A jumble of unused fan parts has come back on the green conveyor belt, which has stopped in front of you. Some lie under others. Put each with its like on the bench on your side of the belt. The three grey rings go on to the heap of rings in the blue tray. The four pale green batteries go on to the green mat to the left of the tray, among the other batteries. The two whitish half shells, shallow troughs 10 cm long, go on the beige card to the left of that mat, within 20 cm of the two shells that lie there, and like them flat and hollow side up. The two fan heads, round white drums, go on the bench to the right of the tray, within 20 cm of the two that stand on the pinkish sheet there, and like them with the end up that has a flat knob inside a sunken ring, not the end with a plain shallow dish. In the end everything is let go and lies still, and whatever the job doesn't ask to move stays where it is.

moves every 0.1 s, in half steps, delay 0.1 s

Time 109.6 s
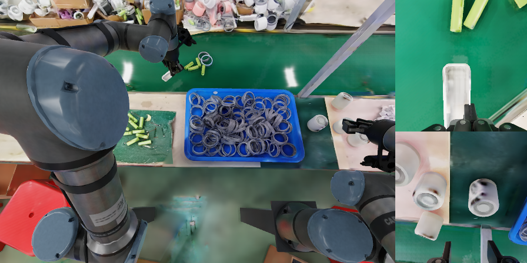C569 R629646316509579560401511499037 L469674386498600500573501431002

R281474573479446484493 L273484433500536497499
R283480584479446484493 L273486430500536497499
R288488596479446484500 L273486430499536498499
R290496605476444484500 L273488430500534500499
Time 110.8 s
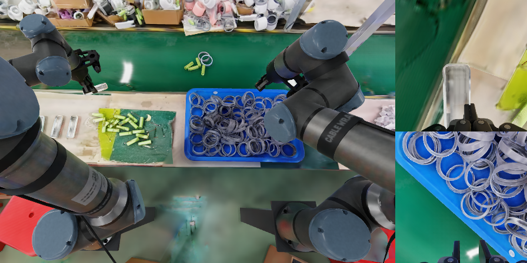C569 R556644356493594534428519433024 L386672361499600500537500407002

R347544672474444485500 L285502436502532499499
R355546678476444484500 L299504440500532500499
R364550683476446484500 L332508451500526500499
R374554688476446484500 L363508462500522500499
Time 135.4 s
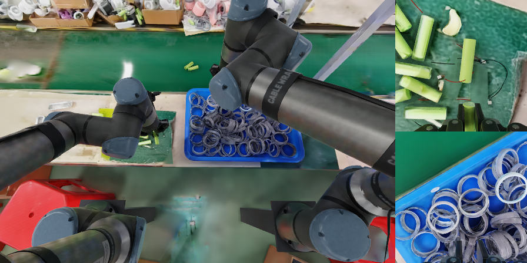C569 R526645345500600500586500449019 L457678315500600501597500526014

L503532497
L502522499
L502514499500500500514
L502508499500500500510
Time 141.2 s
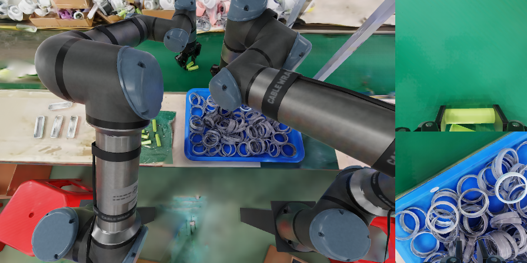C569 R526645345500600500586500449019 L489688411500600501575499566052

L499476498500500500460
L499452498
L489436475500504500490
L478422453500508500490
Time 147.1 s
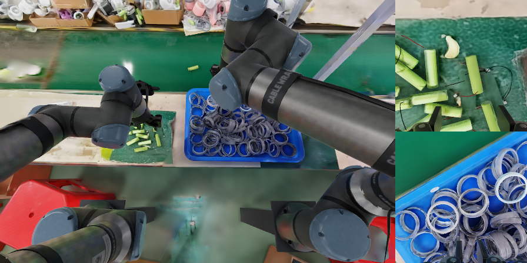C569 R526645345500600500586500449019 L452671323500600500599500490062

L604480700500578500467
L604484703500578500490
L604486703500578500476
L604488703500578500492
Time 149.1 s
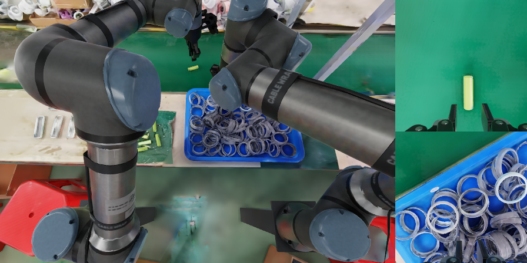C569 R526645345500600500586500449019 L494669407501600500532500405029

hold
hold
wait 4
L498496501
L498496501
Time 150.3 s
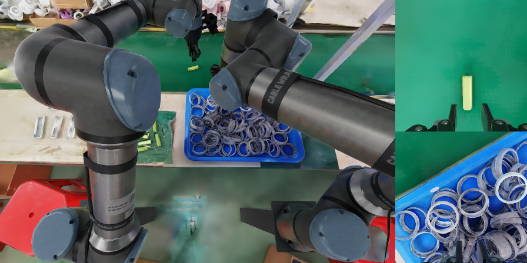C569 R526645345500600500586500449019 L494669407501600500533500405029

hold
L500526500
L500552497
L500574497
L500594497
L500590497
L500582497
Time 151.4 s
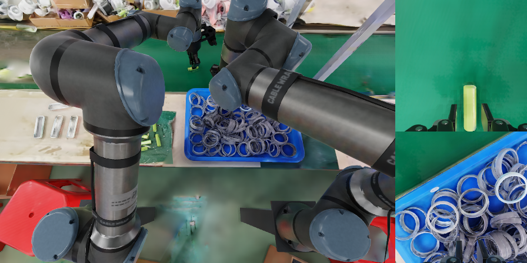C569 R526645345500600500586500449019 L494683407501600501533500405029

L500520497498500501471
L500514497498500501471
L500510497498500501471
L502506499
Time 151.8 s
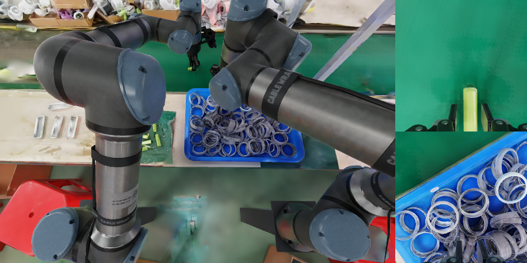C569 R526645345500600500586500449019 L494686407500600500533500405025

L502502499500500500480
L502500499500500500487
L502500499500500500487
L502500499500500500487
L502476499
L502452499
L493426480500496500490
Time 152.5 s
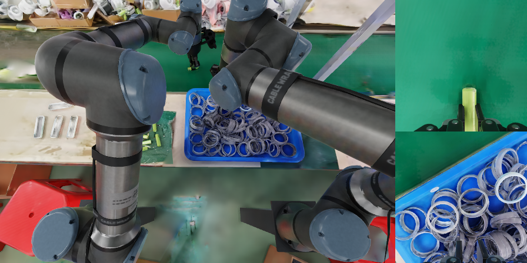C569 R526645345500600500586500449019 L494687407500600500533500405014

L485400463500490500490
L465392419502480499490
L445398376500472500490
L425416338500464500490
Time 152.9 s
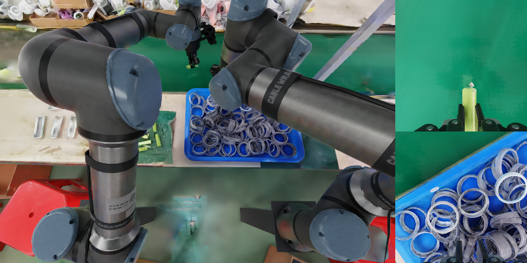C569 R526645345500600500586500449019 L492678402500600500536500407014

L413430314502460499490
L407450298502458499490
L404464291502456499490
L402480286502456499490
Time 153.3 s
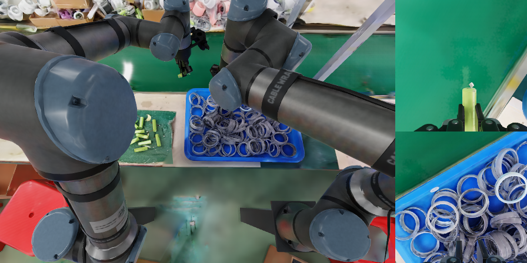C569 R526645345500600500586500449019 L483669381500600499550500414014

L403494283500456500490
L407510295500458500490
L413522308500460500490
L429530342500466500490
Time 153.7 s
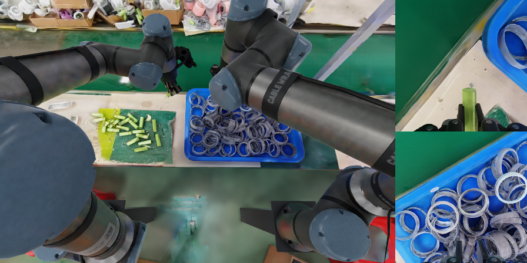C569 R526645345500600500586500449019 L471669356500600499565499424014

L444536375503472500490
L463528419503480500490
L477518451503488500490
L486508475502494499490
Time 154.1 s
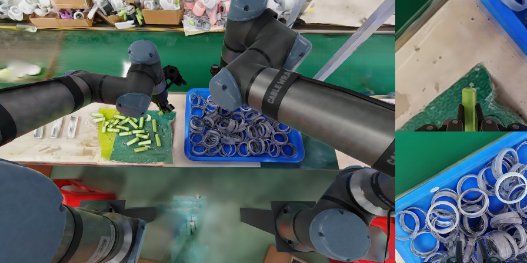C569 R526645345500600500586500449019 L464673339500600499574500433014

L494500490
L496498495
L499496498
L500496500
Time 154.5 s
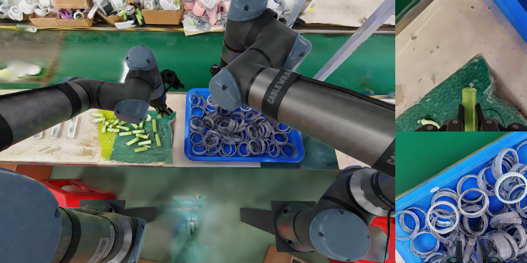C569 R526645345500600500586500449019 L463674337500600500575500434014

L501496502
hold
hold
hold
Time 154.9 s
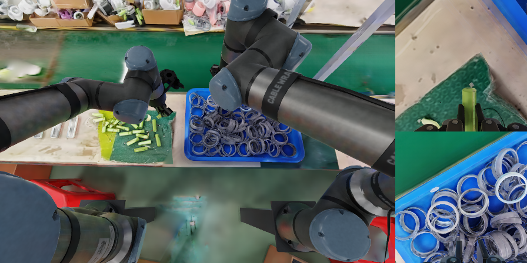C569 R526645345500600500586500449019 L463674337501600500575500434014

L500516500
L500532500
L500542500
L499550498
L499548498
L499544498
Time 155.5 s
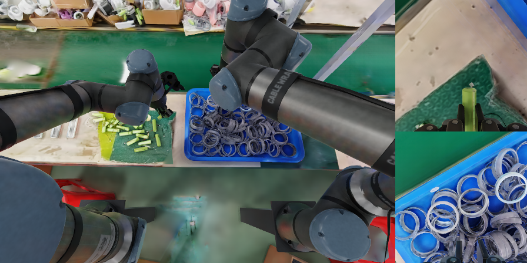C569 R526645345500600500586500449019 L463678337501600500575500434014

L500534497
L500524497
L500516497498500501514
L500510497498500501510
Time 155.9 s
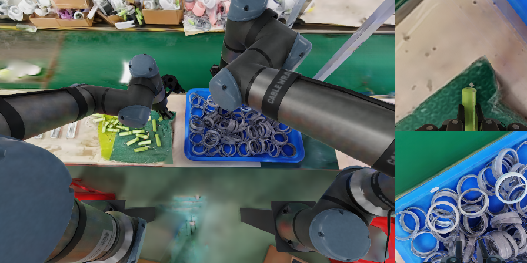C569 R526645345500600500586500449019 L463681337501600500575500434014

L500508497498500501510
L499504498498500501510
L499502498500500500509
hold
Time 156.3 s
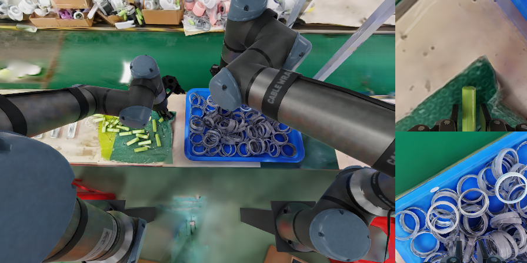C569 R526645345500600500586500449019 L463682337500600500575500434025

hold
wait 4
L501478502
L501458502
L500432500
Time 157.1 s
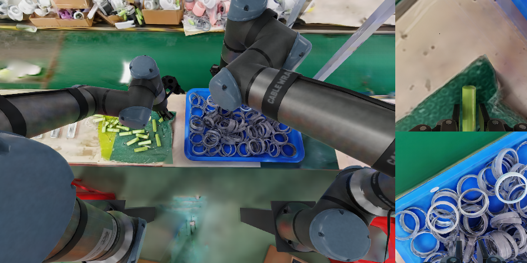C569 R526645345500600500586500449019 L463682337500600500575500434023

L500412503
L501394502500500500540
L501382502500500500540
L501390502500500500540
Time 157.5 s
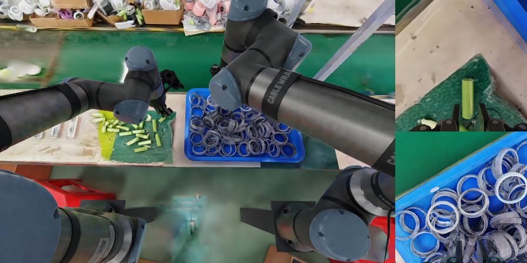C569 R526645345500600500586500449019 L463673337500600500575500434023

L501402502500500500540
L500432500500500500540
L500456500500500500540
L500476500500500500525
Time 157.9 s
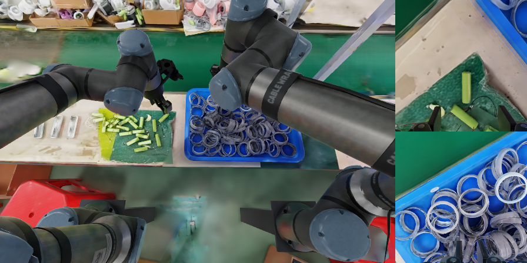C569 R526645345500600500586500449019 L463661337500600500575500434063

L501488502500500500525
L501494502500500500520
L501498502500500500508
hold
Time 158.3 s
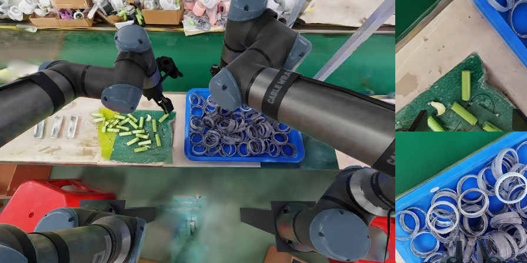C569 R526645345500600500586500449019 L463659337500600500575500434088

hold
hold
hold
hold
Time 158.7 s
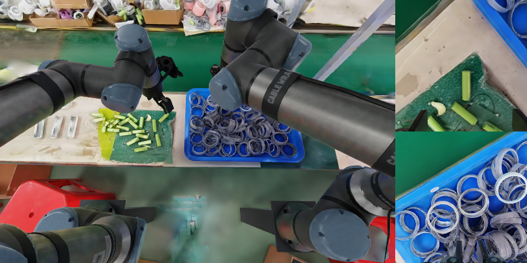C569 R526645345500600500586500449019 L463658337500600500575500434088

hold
hold
hold
hold
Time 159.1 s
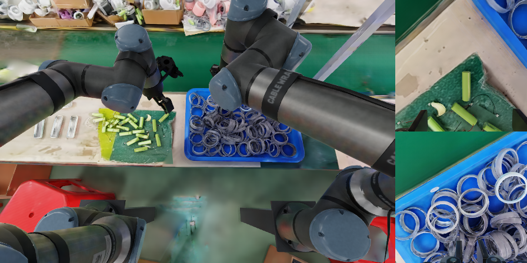C569 R526645345500600500586500449019 L463659337501600500575500434088

hold
hold
hold
hold
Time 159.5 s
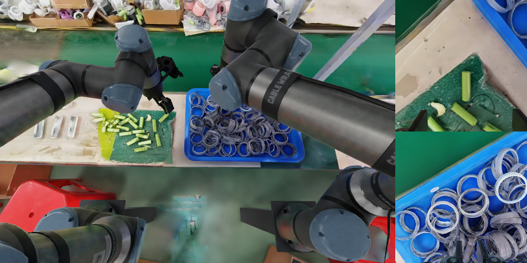C569 R526645345500600500586500449019 L463659337500600500575500434088

done
